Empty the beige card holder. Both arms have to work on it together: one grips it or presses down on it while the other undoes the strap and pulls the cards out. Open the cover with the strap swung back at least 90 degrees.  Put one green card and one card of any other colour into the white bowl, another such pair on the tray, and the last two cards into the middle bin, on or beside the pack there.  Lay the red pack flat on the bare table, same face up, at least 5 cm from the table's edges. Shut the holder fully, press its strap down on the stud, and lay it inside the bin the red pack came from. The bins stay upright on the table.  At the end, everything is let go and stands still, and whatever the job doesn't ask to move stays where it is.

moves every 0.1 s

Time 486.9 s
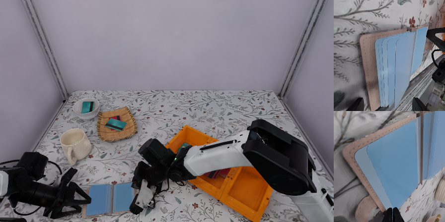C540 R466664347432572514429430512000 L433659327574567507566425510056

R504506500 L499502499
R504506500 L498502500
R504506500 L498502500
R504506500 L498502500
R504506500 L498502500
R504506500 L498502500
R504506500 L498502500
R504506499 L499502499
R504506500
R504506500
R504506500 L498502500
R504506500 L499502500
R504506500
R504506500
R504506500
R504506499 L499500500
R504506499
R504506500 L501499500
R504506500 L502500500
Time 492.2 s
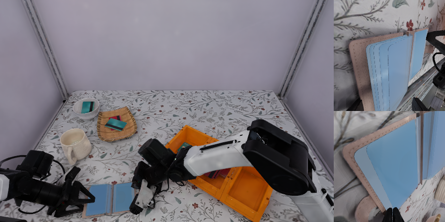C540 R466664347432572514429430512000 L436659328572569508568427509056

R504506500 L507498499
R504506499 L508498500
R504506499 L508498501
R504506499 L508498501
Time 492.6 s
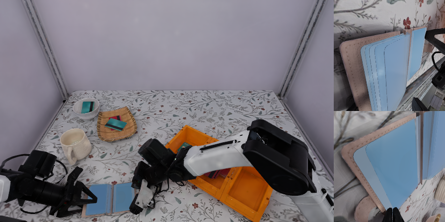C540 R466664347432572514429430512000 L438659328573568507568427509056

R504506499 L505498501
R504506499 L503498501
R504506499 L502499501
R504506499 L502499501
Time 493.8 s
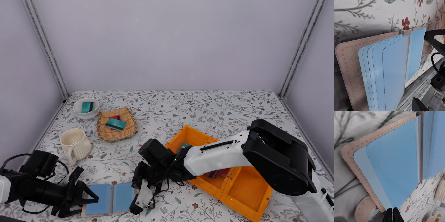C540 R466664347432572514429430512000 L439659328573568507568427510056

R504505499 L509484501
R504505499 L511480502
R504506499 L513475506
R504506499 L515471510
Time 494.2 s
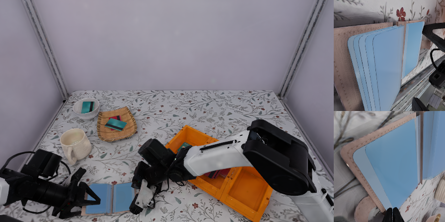C540 R466664347432572514429430512000 L441657326572569505569428510056

R504506499 L518471511
R504506499 L519472511501498498500
R504506499 L522474511501498498500
R504506499 L523474513502497498500
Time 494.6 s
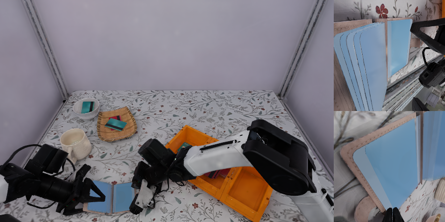C540 R466664347432572514429430512000 L446653326571570503570429511056

R504506499 L525476515503497497500
R504506499 L527477517504497496500
R504499499 L529478519505497496500
R504493499499500499500 L531479520506497495500
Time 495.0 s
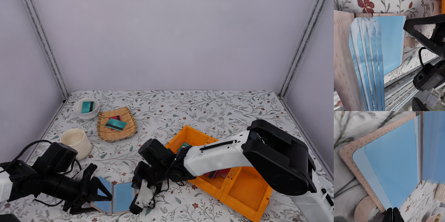C540 R466664347432572514429430512000 L451653326569572501572431513056

R504486499 L532479521507497494500
R504480499499500500500 L533480522507497494500
R503480498 L533481522508497493500
R502480498 L533482522508497493500
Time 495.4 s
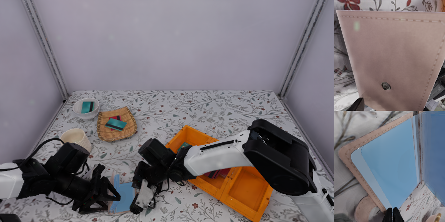C540 R467664347433573515428431513000 L457654326568574500573433515056

R510474496 L531485522509498492500
R518467495 L528491520508498492500
R529465491499498502500 L523492519509499490487
R532461492500498504500 L514495516508498490487
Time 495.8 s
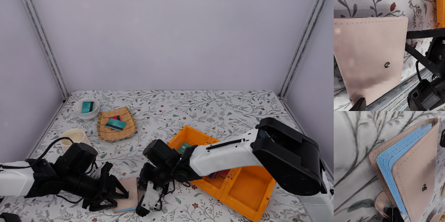C540 R474663344437576514425435515000 L463654329570571503570430513048

R533462495501498506500 L504497511507498491477
R531464496502497507500 L501497508506499490485
R528467497502497508500 L498498507504499490476
R521467496503496510500 L498496507504499490485
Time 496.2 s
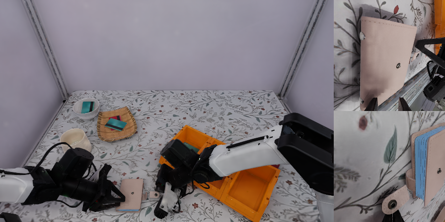C540 R489664342441580514422439518000 L461657329574567505566426512019

R509465496503495511500 L499495506503500492491
R494459501504494514500 L500495506504500492485
R485458504505495514500 L497498505504500492485
R482458505505495514500 L499496505504501492494
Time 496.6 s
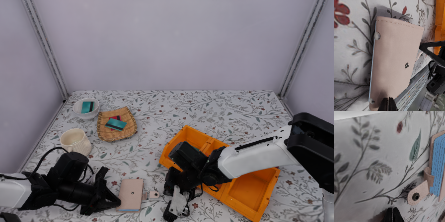C540 R494665340442581513421441518000 L460659329577563507562423512000

R482458505505495514500 L502492506504501493500
R482458505505495514500 L503496506504501494500
R482458505505495514500 L503500506504501494500
R483461505505496514500 L502502506503501494500
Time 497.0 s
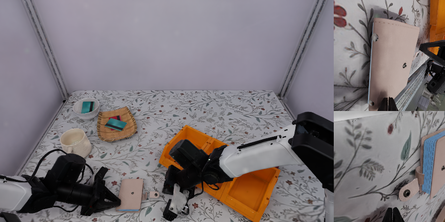C540 R492660341439578513424437516000 L460659329581559507558419511000

R485469504504497511500 L501504505503501495500
R490482503502498507500 L500504504503500497500
R495495501 L498507503
R498500501 L496510502
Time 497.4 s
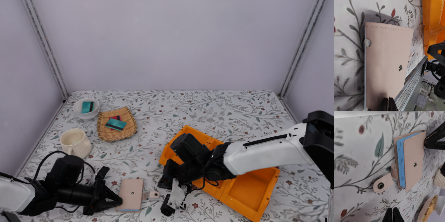C540 R489654341432572513429431512000 L461659330584554508553416507000

R499501502 L494513501
R499501502 L494511501499499503500
R499501502 L494510501498499504500
R499501501 L493511500498499505500
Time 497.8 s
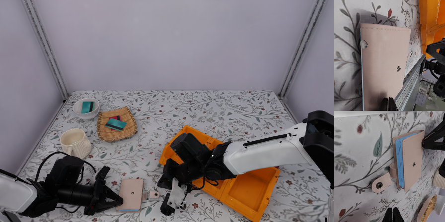C540 R489653341431572514429430512000 L462659330586551508551414505000

R500502501 L492513500497498505500
R501504500 L492513500497498506500
R502504500 L492513499496498506500
R502504500 L492512500497498506500
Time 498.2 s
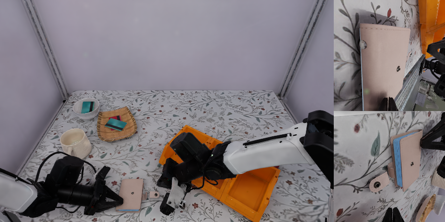C540 R488653342431571514430430512000 L462659330586551507551414505000

R502504500 L492513500496498506500
R502504500 L492512500497498506500
R501504500 L492512500497498506500
R501504500 L492512500497498506500
R502504500 L492512500497498506500
R501503500 L492512500497498506500
R501502500 L492512500497498506500
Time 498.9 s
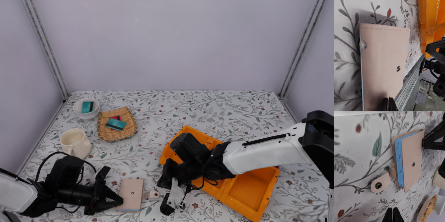C540 R489654342432572514429430512000 L462659330586551507551414505000

L492512500497498506500
L492512500497498506500
L492512500497498506500
L492512500497498506500
R505508495500502500500 L492512500497498506500
R510515490 L492512500497498506500
R514521486500505500500 L492512500497498506500
R514523484500506500500 L492512500497498506500
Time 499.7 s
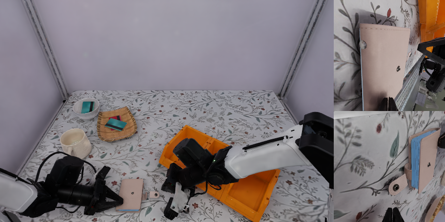C540 R493660340435574515427433515000 L462659330586551507551414505000

R504514489501508503500 L492512500497498506500
R494505493502509505500 L492512500497498506500
R485499497501505505500 L492512500497498506500
R481499498501500504500 L492512500497498506500
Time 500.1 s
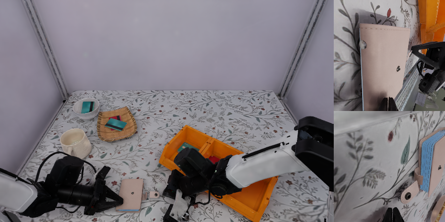C540 R493663338436574520428433518000 L462659330586551507551414505000

R479496498500497503500 L492512500497498506500
R475488498500495503500 L492512500497498506500
R474479496500495503500 L492512500497498506500
R474474493500495503500 L492512500497498506500
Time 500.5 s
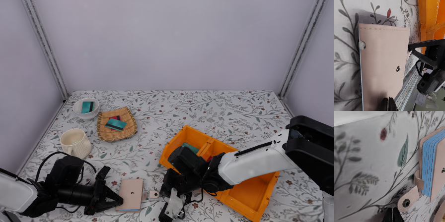C540 R490664340438577518426436519000 L462659330586551507551414505000

R466467493501496506500 L492512500496498506500
R459462494502496508500 L492512500496498506500
R451464493503495510500 L492512500496498506500
R448469490502495511500 L493512500497498506500
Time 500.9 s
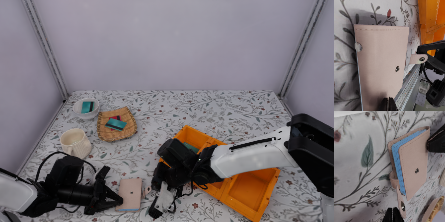C540 R481655341436574519427433516000 L462659330586551508551414505000

R460488489500496506500 L493512500496498506500
R471502491498498502500 L493512500496498506500
R482505492 L493512499497498506500
R486507492 L493512499497498506500
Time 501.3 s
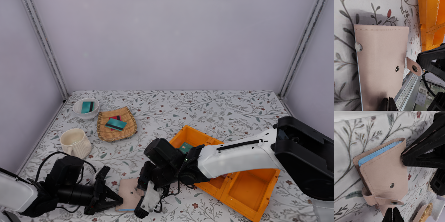C540 R472655341433572518429431514000 L462659330586551508551414505000

R488508492 L493512499496498506500
R488507492 L493512499496498506500
R491510492 L493512499496498506500
R493511492 L493512499497498506500
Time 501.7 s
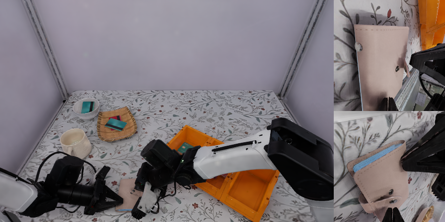C540 R470657341434573517428432515000 L462659330586551508551414505000

R495511492 L493512499497498506500
R494509493 L493512499497498506500
R494509493 L493512499496498506500
R495512492 L493512499496498506500
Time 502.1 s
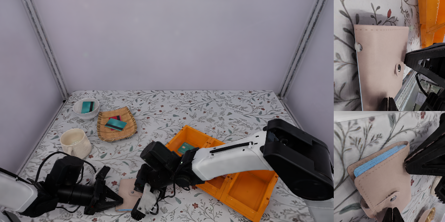C540 R470658341433572517429431514000 L462659330586551508551414505000

R496513492 L493512499497498506500
R498512491 L493512499497498506500
R499512491 L493512499496498506500
R500512490 L493512499496498506500
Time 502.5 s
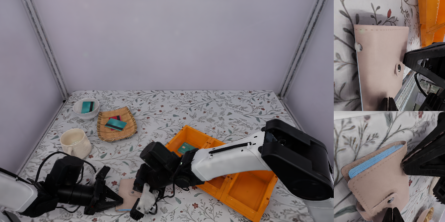C540 R469658341432571518430430514000 L462659330586551508551414505000

R500513490 L493512499496498506500
R500512490 L493512499496498506500
R501512490 L493512499496498506500
R503512491 L493512499496498506500
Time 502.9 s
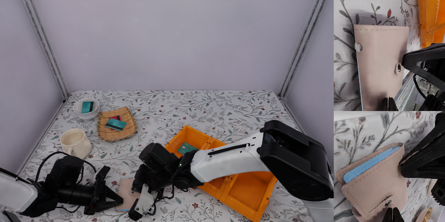C540 R468658341431570519431429514000 L462659330586551508551414505000

R505512493498500497500 L493512499496498506500
R505512493498499497500 L493512500497498506500
R505512493498499497500 L493512499497498506500
R505512493498499497500 L493512499497498506500
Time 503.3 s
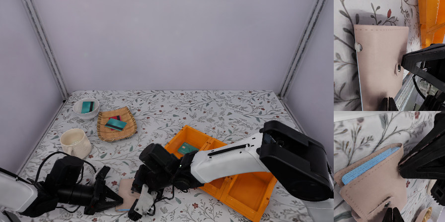C540 R467658341431569519432428514000 L462659330586551508551414505000

R506512493498499496500 L493512499496498506500
R506512493498499496500 L493512499496498506500
R506512493498499496500 L493512499496498506500
R505499494498499496500 L493512499496498506500
R505487494498499496500 L493512499496498506500
R505481494495502495514 L495501499496498506500
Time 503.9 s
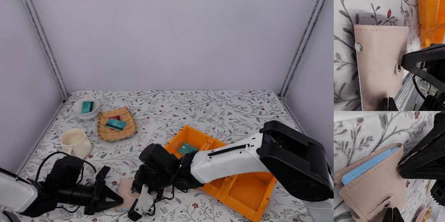C540 R467658341431570519432429515000 L462659330586551507551414505000

R504476495493506494506 L496491499496498506500
R504475496490511494506 L495481500497498506500
R506477497488516493500 L495473500498499504500
R504474502488519496505 L487467504499502503500
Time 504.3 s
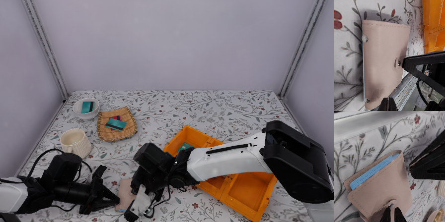C540 R468657338439577517428437528005 L459655329582557508556418509000

R502474504488520497505 L476467505500504504500
R502476506490518498500 L470472504499505504500
R501478506490518498500 L467473497498509504500
R501481506490518497500 L467473491498512503500
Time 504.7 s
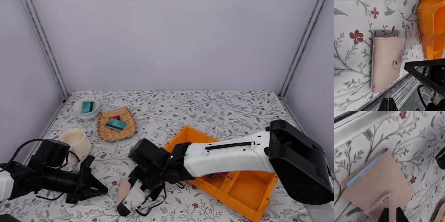C540 R469654338445581518432443546008 L449649334577563510562422511000

R501484505491517497500 L470472491499513501500
R502485504492515497506 L474471490500513499500
R502485504493514498506 L480473488500513498500
R501484504494512499500 L484474489500512497500
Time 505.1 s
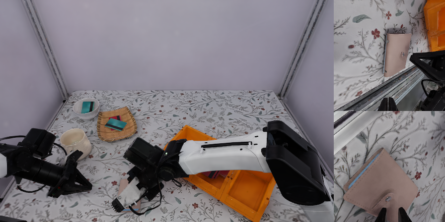C540 R469654338451585518436451559013 L439644334574567503567426510000

R500483505495510500500 L489474492502510497500
R500482505497508500500 L492476495503508496500
R499482505498507501500 L495477497503507495500
R498481505499506501500 L497480500503505495500
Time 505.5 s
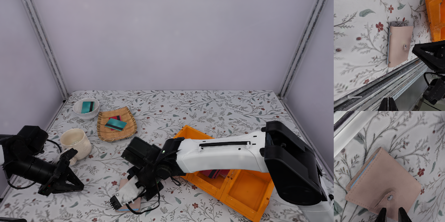C540 R470655338454587517440456566013 L434641332572569498569428507000

R498481505495511500500 L501481502503504494500
R498480505492515499500 L503483503504503494500
R498479505489520497507 L504483504504502494500
R502481504487522496507 L505483506505501494500
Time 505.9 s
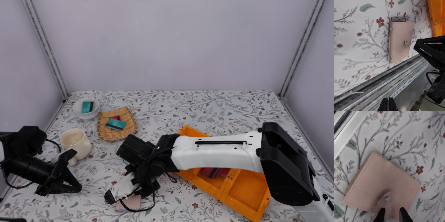C540 R468653338458590516448462577018 L433641331572569495569428506000

R504482503486524495508 L505483507505500494500
R508484501485524494500 L505484508505500494500
R508484501485525493506 L505485507504500494500
R509484501484524493500 L504489504503500495500
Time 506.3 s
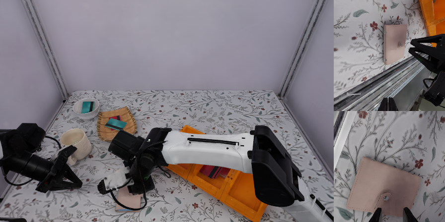C540 R468652339467593512465476590025 L434638333575567497567425503000

R510484501484525493506 L503494501502500497500
R512485500483525493500 L501498499
R512485498483524493506
R512484499482524493500
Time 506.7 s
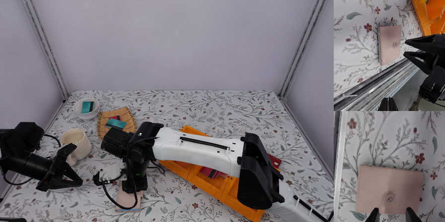C540 R467651338474596506484490598032 L435636333576565498565424502000

R514485500486518494500 L499502500
R517487501490513495500 L499502500
R521489500493507495500 L499502500
R515485502496504498500 L499502499
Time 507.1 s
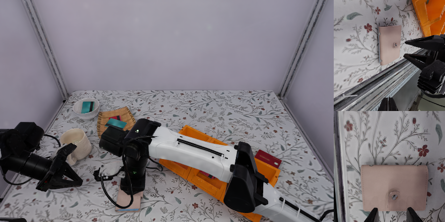C540 R468652337479598501496499600033 L435636333576565498565424502000

R510484504498503500500 L500502499
R508483505 L500502499
R506483506 L500502499
R503483504 L500502499
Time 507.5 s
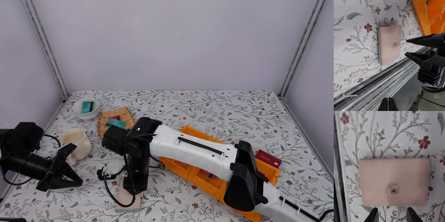C540 R471652338482598499498501600033 L435636333576565498565424502000

R500483502501500503500 L500502499
R496483500502499504500 L500502500
R495484500502499504500 L500502499
R495487500502499504500 L500502499
